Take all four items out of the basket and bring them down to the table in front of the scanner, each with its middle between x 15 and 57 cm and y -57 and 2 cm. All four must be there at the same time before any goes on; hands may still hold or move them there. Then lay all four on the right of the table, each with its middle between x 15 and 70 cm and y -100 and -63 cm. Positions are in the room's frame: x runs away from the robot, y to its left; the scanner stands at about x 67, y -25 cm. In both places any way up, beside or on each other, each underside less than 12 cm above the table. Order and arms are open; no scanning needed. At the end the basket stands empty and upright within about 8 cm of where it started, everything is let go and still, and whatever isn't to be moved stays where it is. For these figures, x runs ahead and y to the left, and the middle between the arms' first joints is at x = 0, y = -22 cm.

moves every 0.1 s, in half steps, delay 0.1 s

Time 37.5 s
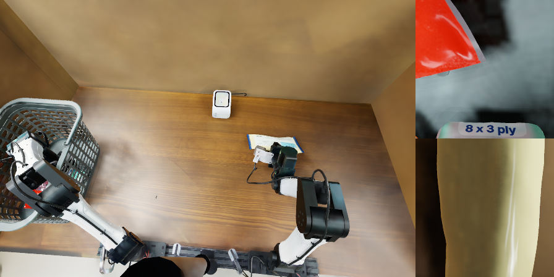C562 R576712356509547588505412547023 L359709324503600498541500591049

L465310513528516541490
L463278510533520551490
L465264509536522557490
L470270505536522557490
L484282504531524553490
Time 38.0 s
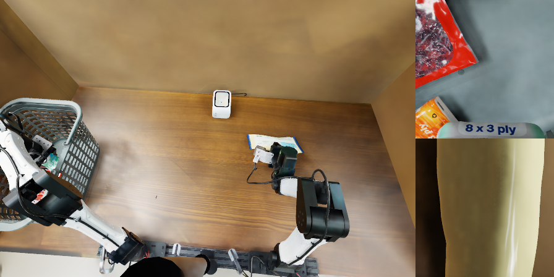C562 R576712356509547588505412547023 L353674327478596518551496586049

L496288502531526553490
L528300515529532549490
L561308524527538546490
L609346542519548532490
L644382552512556521490
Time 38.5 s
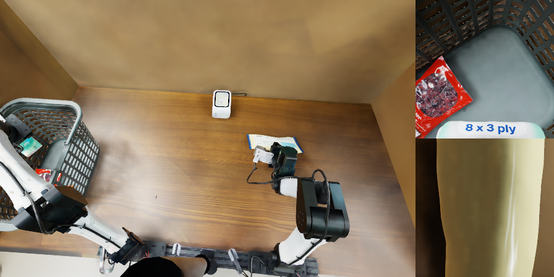C562 R576712356509547588505412547023 L358642332460583539568499573049

L665430546505556512490
L672460537503552508490
L676492513498544504490
L673512497494536503490
L663532478490528501490
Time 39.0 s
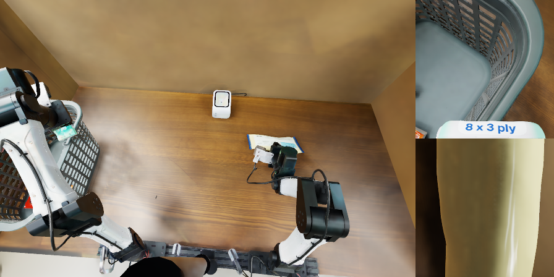C562 R576712356509547588505412547023 L395640340476586546590502543049

L652546469488520499490
L643554462488514499490
L639556460488512499490
L637558460490510499490
L637560462490508499490
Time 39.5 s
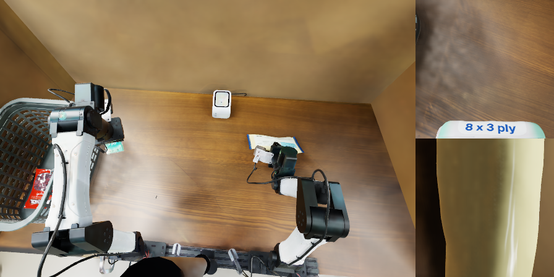C562 R576712356509547588505412547023 L430657333486593534597506522049

L637562462490508497490
L637562464490508497490
L637562464489506495490
L638568468489506495490
L640578470485506495490
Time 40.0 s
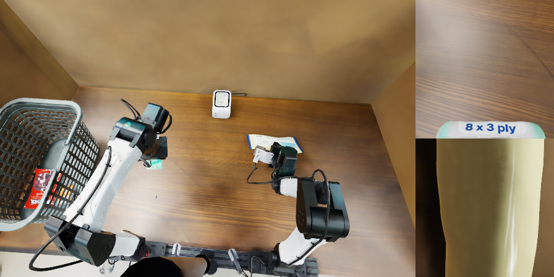C562 R576712356509547588505412547023 L461672325492597524600507506049

L642584468481508494490
L645582466481508492490
L649582463479510490490
L653582461479512490490
L657578464479512488490
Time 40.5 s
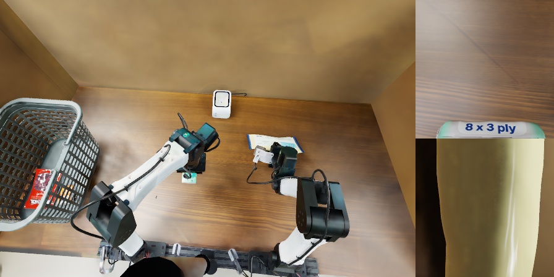C562 R576712356509547588505412547023 L491693317492599509599508492049

L644570474483510486490
L626568478485508485490
L587572485491504487490
L560576492495500488490
L531566493497498492490
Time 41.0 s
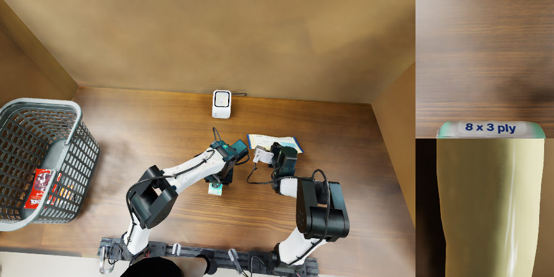C562 R576712356509547588505412547023 L513712314499600501599502484049

L511562489
L505550487
L507540489
L507522491
L507510493
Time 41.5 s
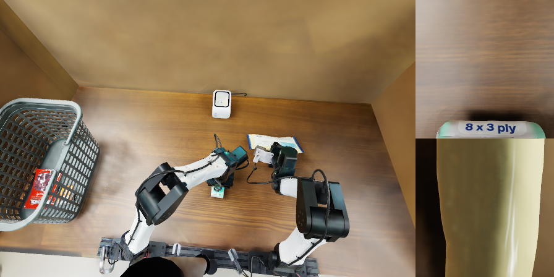C562 R576712356509547588505412547023 L513722314498600500599502484049

L509502493498498498540
L509502493498498498540
L510502495500498498534
L510500495500500496505
L510500495
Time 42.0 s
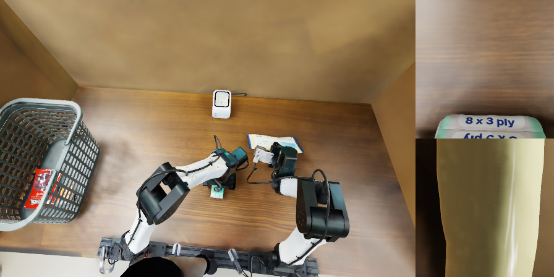C562 R576712356509547588505412547023 L513723313498600500599502485091

L506500497
hold
hold
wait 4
L504472504
L511446509
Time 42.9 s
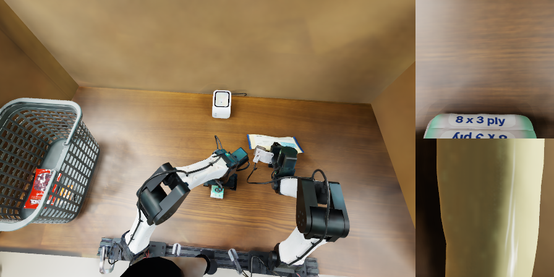C562 R576712356509547588505412547023 L514723313499600499599501485091

L515408513
L522384516505500493500
L484366520509492493500
L450352525517486490500
L409352535525476489500
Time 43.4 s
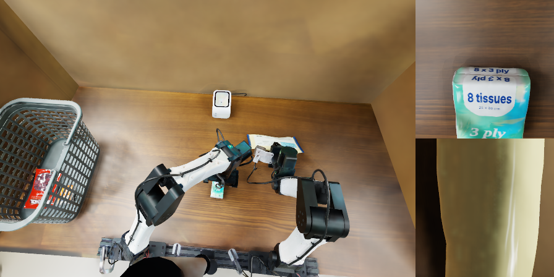C562 R576712356509547588505412547023 L511706311495600496599505486091

L378364550531470489500
L348386549530466497505
L339404542526466503505
L339408538527468505505
L341406536527470505500
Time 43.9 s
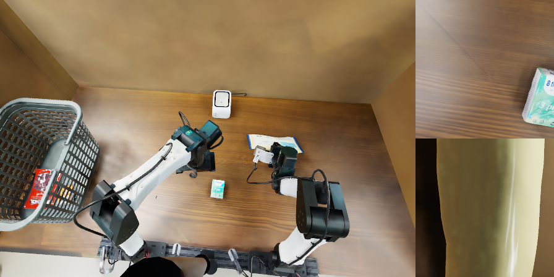C562 R576712356509547588505412547023 L485683320501599512599498510096

L338406532527470507500
L338406530527472507500
L340404532527472507500
L343398534529474507500
L345392533531476507505
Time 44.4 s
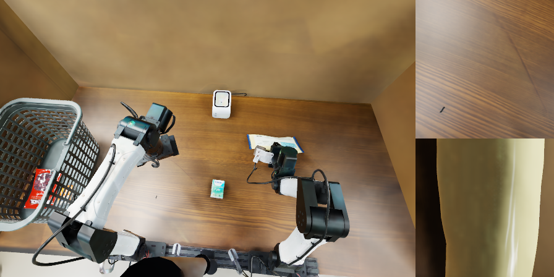C562 R576712356509547588505412547023 L453667327495597524594496535097

L344392527529476507505
L344392523527476507500
L348394523527478507500
L351404521525478506500
L353420516520478504500
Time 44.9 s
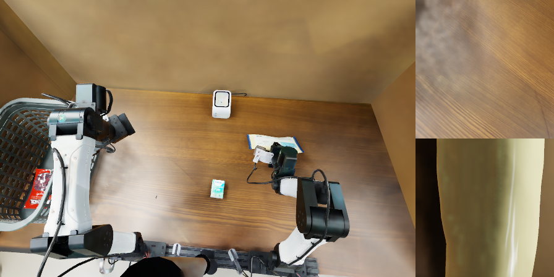C562 R576712356509547588505412547023 L420647334485590540583490555101

L349436501518474502505
L346444487518470500505
L348466463508462497500
L350484446499456494500
L358510430495452490500
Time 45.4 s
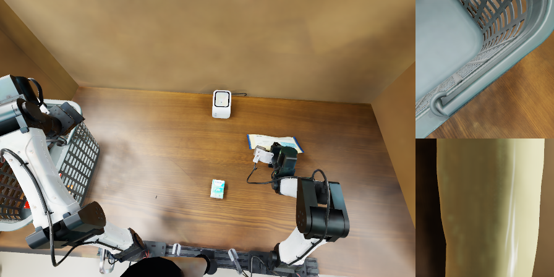C562 R576712356509547588505412547023 L386640330474588539563485576105

L363528419495450490500
L383556413493446489500
L399582413491442487500
L432618424486446475500
L457632430483450468500
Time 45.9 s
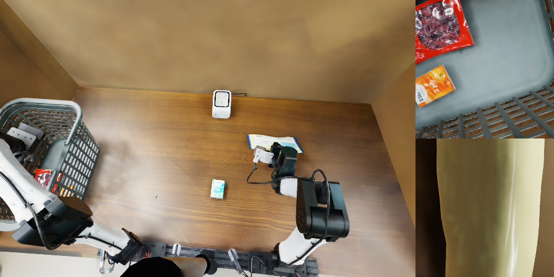C562 R576712356509547588505412547023 L362656315473594523530486594105

L482644443481456468500
L495654454481458468500
L508656461481460468500
L510648461483460468500
L509616467486466475500
